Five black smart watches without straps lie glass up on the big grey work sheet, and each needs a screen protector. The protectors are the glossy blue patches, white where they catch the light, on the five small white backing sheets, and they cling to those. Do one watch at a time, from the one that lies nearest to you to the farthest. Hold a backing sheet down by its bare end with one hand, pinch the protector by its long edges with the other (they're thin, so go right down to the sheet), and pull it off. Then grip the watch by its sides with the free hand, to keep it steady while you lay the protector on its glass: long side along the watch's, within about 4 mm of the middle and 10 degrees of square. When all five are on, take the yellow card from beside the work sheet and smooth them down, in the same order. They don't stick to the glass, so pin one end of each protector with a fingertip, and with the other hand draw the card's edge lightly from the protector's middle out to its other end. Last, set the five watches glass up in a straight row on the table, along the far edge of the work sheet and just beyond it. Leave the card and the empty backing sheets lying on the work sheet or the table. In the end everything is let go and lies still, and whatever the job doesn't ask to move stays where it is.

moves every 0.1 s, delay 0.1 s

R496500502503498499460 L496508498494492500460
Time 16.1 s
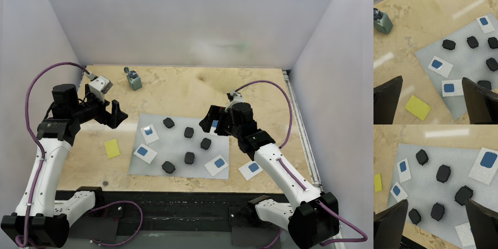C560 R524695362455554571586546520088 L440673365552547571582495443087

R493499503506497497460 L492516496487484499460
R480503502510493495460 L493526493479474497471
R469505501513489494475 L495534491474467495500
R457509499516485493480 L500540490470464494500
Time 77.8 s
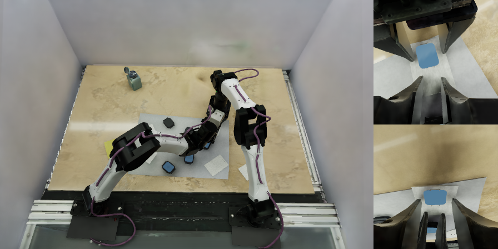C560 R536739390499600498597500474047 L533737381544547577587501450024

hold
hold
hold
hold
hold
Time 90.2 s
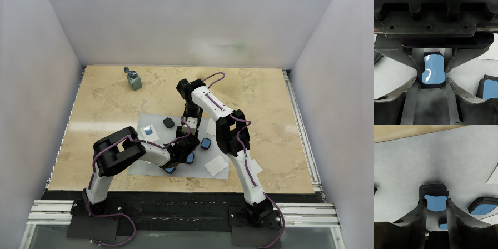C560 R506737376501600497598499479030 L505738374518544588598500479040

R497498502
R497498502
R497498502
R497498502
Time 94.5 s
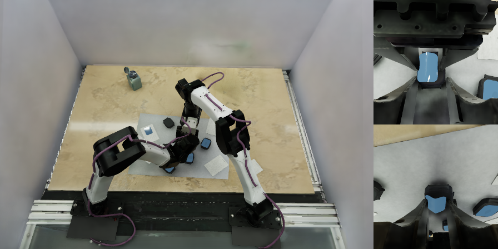C560 R504737377499600500597501477029 L505738374518544588598500479040

R504498498
R504499498
R504499499
R504500498
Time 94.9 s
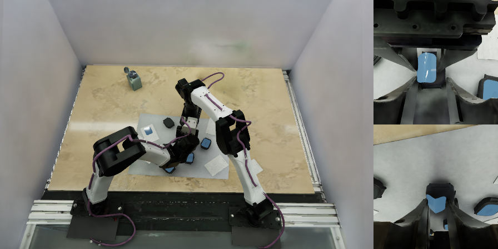C560 R503736377498600500597502477029 L505738374518544588598500479040

R505500498
R505500498
R504501498
R504501497
R504503497
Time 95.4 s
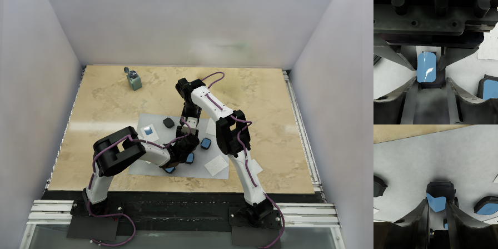C560 R503736377497600500597503478029 L505738374518544588598500479040

R503502498
R502501499
hold
hold
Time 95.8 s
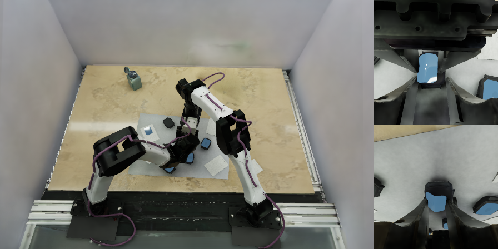C560 R504736377498600500597502478029 L505738374518544588598500479040

R501500502
hold
hold
hold
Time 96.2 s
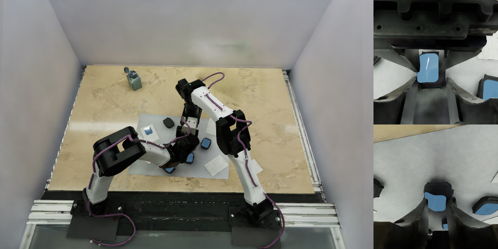C560 R504736377499600500597501478029 L505738374518544588598500479040

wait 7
R500502499
R501502499
R502502499
R504502499
R504502498
R505502498
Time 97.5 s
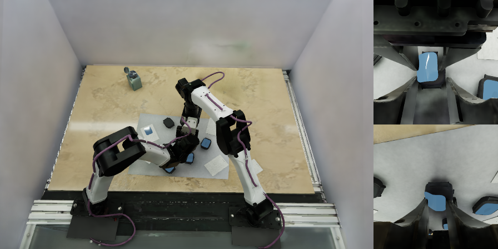C560 R504736377498600501598502478029 L505738374518544588598500479040

R505502498
R505502497
R505501497
R505501497
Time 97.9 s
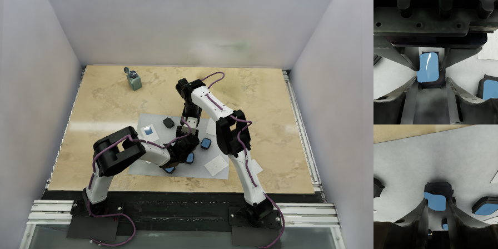C560 R504736377499600500598501478029 L505738374518544588598500479040

R503500499
R502499500
hold
hold
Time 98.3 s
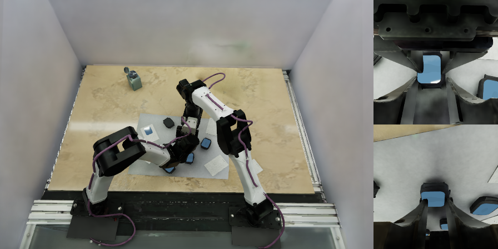C560 R505736376499600499598501478029 L505738374518544588598500479040

hold
hold
hold
R499499500500500500524
R499499500500500500524
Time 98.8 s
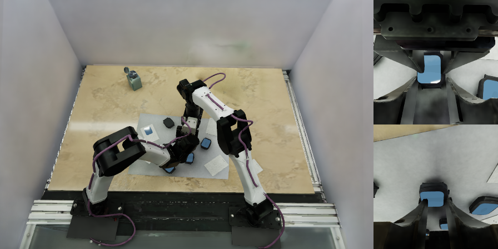C560 R505736376499600499597501478032 L505738374518544588598500479040

R499499500500500500517
hold
hold
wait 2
R498497503 L500499500500500500525
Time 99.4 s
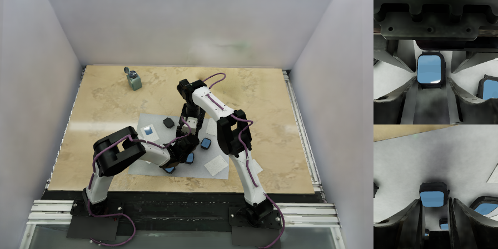C560 R505736376499600499597501478052 L505738374518544588598500479040

R497494504502500501500 L500500500500500500525
R504486499498499499500 L501497500500500499521
R513481491494499497500 L505495498
R517467499498498499500 L503490496500500500500
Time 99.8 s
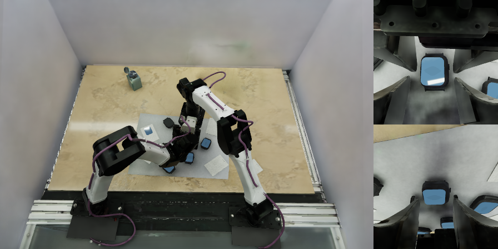C560 R505734377498600501598502478052 L504738375517544588598501480064

R520460508502498501500 L500485495500500501500
R528469509503498502500 L494472492499500500500
R533479507504498502500 L489459489498500498500
R537491504505498501472 L477463487492498496500
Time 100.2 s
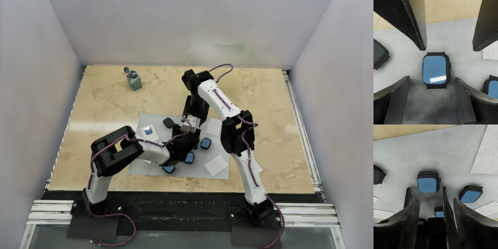C560 R511724380497600503598503479052 L503736374516546587598503480065

R535502505506497500472 L465477484484496495500
R516507513515493501480 L448496487474492496481
R499506517523490502500 L437509487465489498481
R476501513531485503500 L434516487459486499486
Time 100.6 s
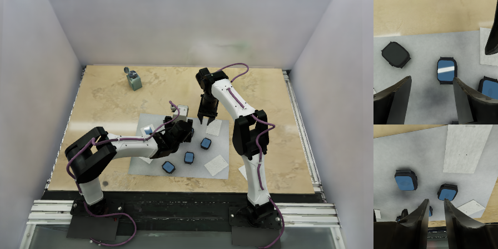C560 R522723379497600508598504480024 L494724374516556582599494485054

R458493512537482504500 L439514488457485498500
R444489510541479505500 L447506488458485495500
R439489510543479505500 L450503486458486494500
R438490512543481505500 L451504484456485495500
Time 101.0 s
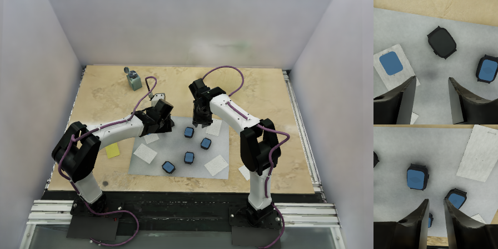C560 R513722375491593534600510501024 L474725377505582558599489507046

R437490513543483505500 L453507482455485496500
R427492513542483505500 L459510484455484496500
R419493511542482505500 L465509484456483496500
R411491508540483506500 L481510492464485496500
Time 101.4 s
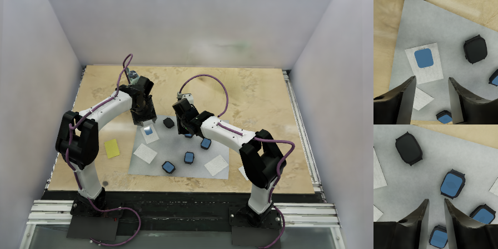C560 R496722371477576560596507527024 L458724381504597525595489530046

R408491506537484507500 L494510498473487497500
R421505505528489506500 L507519496483493499500
R436518504520493504500 L514527493490496501500
R458526506513499505500 L513530489494499503500
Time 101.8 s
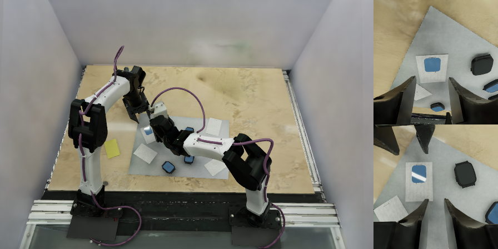C560 R470722368460555574588501547024 L453727386505600505589493545046

R471528507509502506500 L510530489496500504500
R483526508507504506500 L507529488496500504500
R489527506505504505500 L503529487496500504500
R493525503503503504500 L501525487496500504500
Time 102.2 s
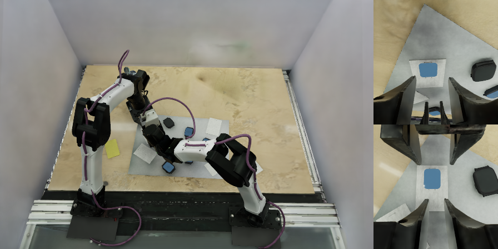C560 R463730369459549577588499548024 L456732385505600503589495545046

R494525500502502503500 L502522487496500504500
R496524498501502502500 L502518489496500504500
R496523498 L502517489496500504500
R497523498 L501516488496501504500
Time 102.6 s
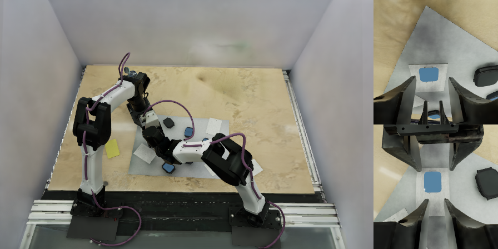C560 R462732370459547579589499546024 L456735385505600502589495546046

R498522497 L501514488496501504500
R498522497 L501514488497501504500
R498521497 L501514488496501504500
R498521497 L501514488496501504500
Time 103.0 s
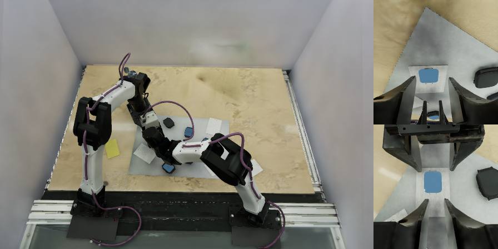C560 R462732370459546579589499546024 L456735385504600502589495546046

R498521497 L501511489497501504500
R498521497 L500507492498500503500
R499519497 L499503497
R499510498
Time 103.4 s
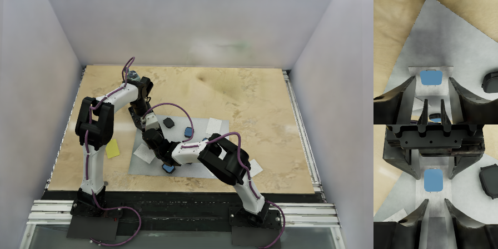C560 R462736369460547579589499546024 L457739381501600498589500545046

L499499502
R498495502
R499496501
R500498501
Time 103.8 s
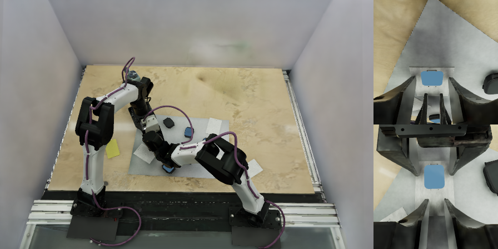C560 R462738369460546579589500545024 L456739381500600498589500545046

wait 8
R500500500
R499501500 L501500501
R499503499 L501501500
R499505498 L501502499500501500500
R504516494498499496500 L501503498
R509527490495498493500 L500503497
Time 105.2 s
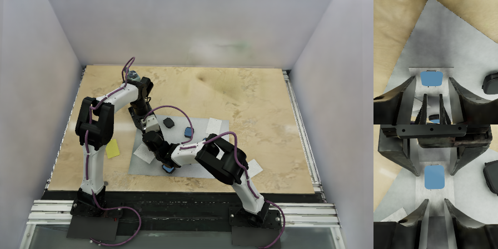C560 R462738369460546579589500545024 L456739382500600499589500545046

R514538486493498489500 L500506497
R518548483491497486500 L500509496
R517545484491497487500 L499508496
R517544484491498487500 L499508494
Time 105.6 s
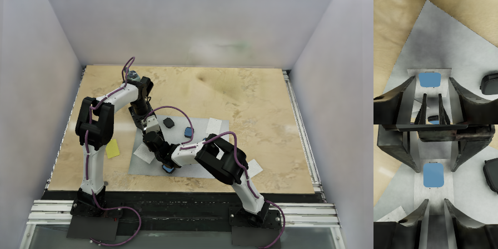C560 R462739369460547579589499545024 L457739383501600500589499545046

R517544484491498487500 L498508493497501501500
R517544484491498487500 L498507492497501501500
R517544484491497487500 L498507492497501501500
R517544484491497487500 L498506493
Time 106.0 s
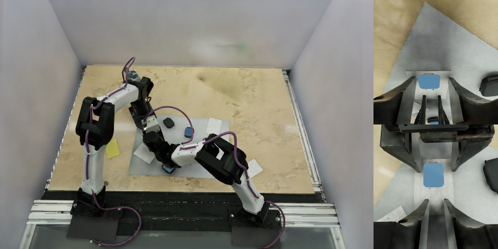C560 R462739369460547579589499545024 L457739383501600500589499545046

R517544484491497487500 L499505493
R517544484491497487500 L499505493
R517544484491498487500 L499502493
R517544484491497487500 L499500492497501501500
R517544484491497487500 L499500492497501501481
R517544484491497487500 L499500492497501501481
R517543484491497487500 L500500493498501500486
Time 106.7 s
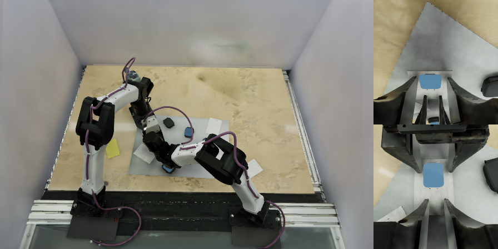C560 R462739369461547579589499545024 L456740382500600499589500545036

R517543484491497487500 L501500496
R517543484491497487500 L501500496
R517543484491497487500 L501500496
R517543484491497487500 L502495499500501499506
R517543484491497487500 L503490502501501499500
R517543484491497487500 L498479493498501500500
R517544484491497487500 L493468485494501502500
R517543484491497487500 L492454492496502501500
R517543484491497487500 L492440500498503500500
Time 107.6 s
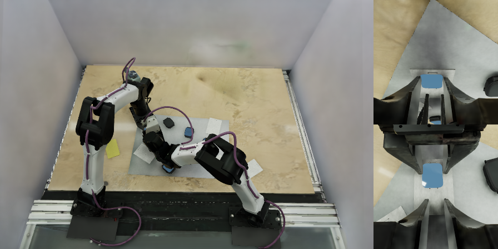C560 R462739369461547579589499545024 L456739381499600497589503545031

R512533488493498491500 L494447513503502498500
R506522492496498494500 L495459521505501497500
R498503498499499499500 L493474516504500497500
R491484504503499505500 L492482513503499498500
